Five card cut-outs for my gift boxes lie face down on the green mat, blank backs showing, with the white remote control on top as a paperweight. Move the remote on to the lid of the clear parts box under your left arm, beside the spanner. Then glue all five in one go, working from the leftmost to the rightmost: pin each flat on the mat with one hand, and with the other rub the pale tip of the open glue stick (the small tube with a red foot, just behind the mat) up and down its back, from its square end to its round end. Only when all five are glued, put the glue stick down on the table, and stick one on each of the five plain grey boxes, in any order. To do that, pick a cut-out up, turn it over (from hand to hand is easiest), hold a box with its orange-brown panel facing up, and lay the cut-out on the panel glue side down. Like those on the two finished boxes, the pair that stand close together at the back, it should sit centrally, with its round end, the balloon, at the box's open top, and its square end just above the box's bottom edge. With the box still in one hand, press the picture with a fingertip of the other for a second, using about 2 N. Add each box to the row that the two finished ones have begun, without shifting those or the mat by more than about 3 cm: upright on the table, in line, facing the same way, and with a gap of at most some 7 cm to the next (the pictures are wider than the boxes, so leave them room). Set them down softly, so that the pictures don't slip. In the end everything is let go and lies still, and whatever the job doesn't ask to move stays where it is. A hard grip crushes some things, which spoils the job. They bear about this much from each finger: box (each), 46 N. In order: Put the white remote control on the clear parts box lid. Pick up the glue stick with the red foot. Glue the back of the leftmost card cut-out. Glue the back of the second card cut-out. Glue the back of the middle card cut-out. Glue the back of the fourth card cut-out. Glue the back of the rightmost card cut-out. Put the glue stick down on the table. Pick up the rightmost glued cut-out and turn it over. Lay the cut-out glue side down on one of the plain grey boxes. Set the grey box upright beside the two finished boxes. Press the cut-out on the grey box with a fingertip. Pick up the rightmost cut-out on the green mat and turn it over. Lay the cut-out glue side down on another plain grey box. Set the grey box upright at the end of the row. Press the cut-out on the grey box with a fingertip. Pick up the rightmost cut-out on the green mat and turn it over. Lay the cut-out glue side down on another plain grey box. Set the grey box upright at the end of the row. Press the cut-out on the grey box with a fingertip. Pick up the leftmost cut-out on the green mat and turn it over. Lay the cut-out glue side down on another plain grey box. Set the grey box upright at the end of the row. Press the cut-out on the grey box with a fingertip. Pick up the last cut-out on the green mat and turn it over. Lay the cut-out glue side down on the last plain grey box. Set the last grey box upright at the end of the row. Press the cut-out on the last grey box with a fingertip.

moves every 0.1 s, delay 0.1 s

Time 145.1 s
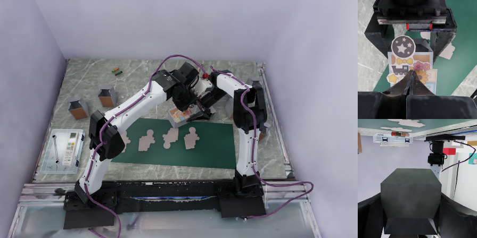C561 R521708368429557459550501413063 L524692369545586526549501413000

hold
L499502500
L499503500
L500502500
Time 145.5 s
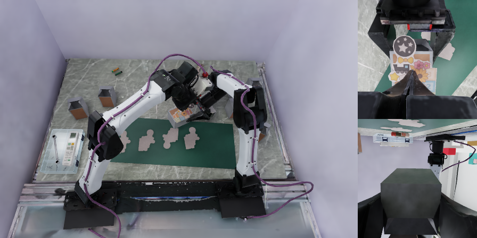C561 R521708368429557459550501413063 L524691370545585527549501413000

L500502500
L500502499
L500502499
L500502499
L500502499
L500502499
L500502499
hold
L500502499
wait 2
L500503500
L500505500
L500507500
L500509500
L501508501
L502505503
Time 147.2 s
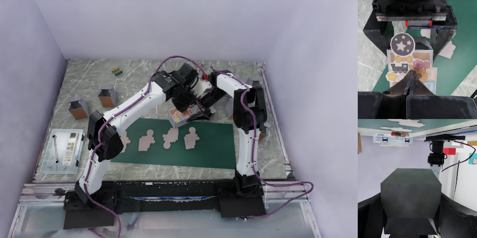C561 R521708368429557459550501413063 L523693369544586525549501413000

L503503503
L500500500500500500500
hold
hold
